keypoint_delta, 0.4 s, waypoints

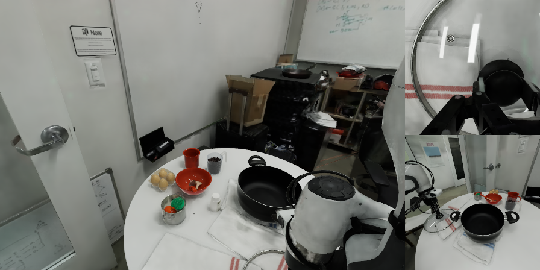R 232 577 266, 2 100 0, -61 1 -79, 46. Camera 631, 0 46 89, 100 -1 0

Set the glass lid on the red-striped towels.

R500501498481500473523500526
